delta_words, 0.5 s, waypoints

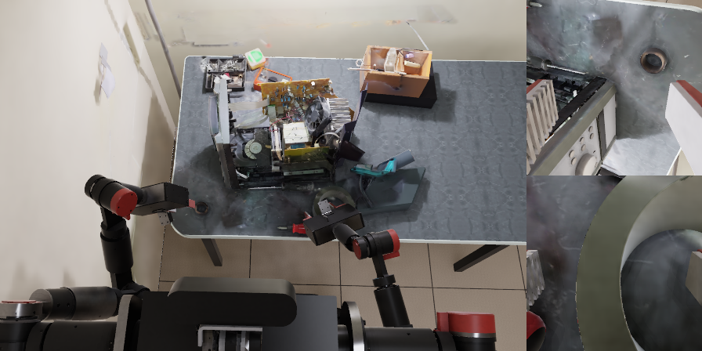R 147 1344 445, -23 79 57, 93 0 37, 70. L -222 1168 402, 42 89 17, -90 43 -4, 52. Camera 1383, -1 92 38, 100 1 0

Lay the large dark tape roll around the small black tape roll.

R right 0 tipaway 0 close 41 L open 1
